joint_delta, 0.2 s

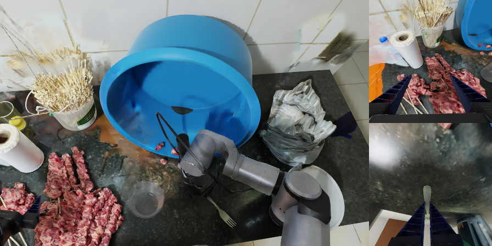R joints -61 -46 64 -88 -72 96 -70, 307 -223 36, -21 -15 -97, 57 -82 0, 12. L joints 25 36 27 -142 55 59 98, 343 331 196, 80 -19 -58, -25 -97 -2, 103. Camera 152 -9 959, 43 -17 -89, -15 -98 12

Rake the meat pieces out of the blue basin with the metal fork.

R506508505514509488494488
